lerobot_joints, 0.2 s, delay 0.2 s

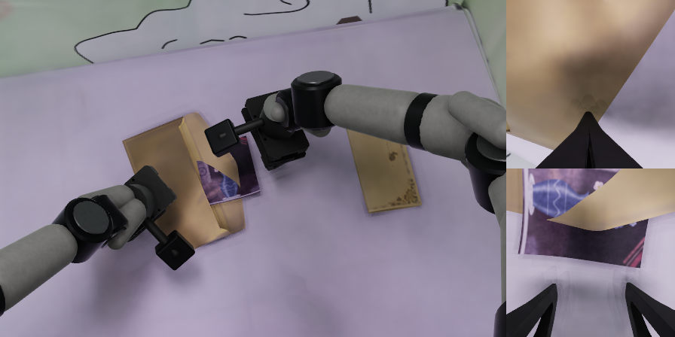R joints -66 15 -89 -66 18 22 -46, 466 -19 29, -3 18 -98, 98 22 1, 57. L joints -53 55 -84 -101 -49 0 -33, 411 172 21, 34 -15 -93, -46 83 -31, 0. Camera 24 71 1092, 36 -6 -93, -16 -99 0
{"right_j1.pos": -65.7, "right_j2.pos": 14.9, "right_j3.pos": -89.4, "right_j4.pos": -66.1, "right_j5.pos": 18.2, "right_j6.pos": 22.0, "right_j7.pos": -46.3, "right_grip.pos": 63, "left_j1.pos": -52.7, "left_j2.pos": 55.2, "left_j3.pos": -84.5, "left_j4.pos": -100.7, "left_j5.pos": -49.2, "left_j6.pos": -0.3, "left_j7.pos": -32.8, "left_grip.pos": 0}

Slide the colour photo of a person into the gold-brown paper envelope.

{"right_j1.pos": -66.3, "right_j2.pos": 13.8, "right_j3.pos": -89.1, "right_j4.pos": -65.7, "right_j5.pos": 18.3, "right_j6.pos": 22.8, "right_j7.pos": -47.4, "right_grip.pos": 65, "left_j1.pos": -52.7, "left_j2.pos": 55.2, "left_j3.pos": -84.5, "left_j4.pos": -100.7, "left_j5.pos": -49.2, "left_j6.pos": -0.3, "left_j7.pos": -32.8, "left_grip.pos": 0}
